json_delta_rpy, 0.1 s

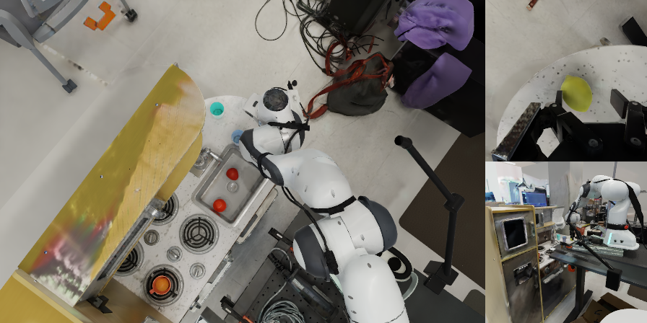R 595 -378 97, -2 2 -100, -76 65 3, 69. Camera 454 -63 1562, 10 -12 -99, -79 -62 0

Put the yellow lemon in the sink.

{}
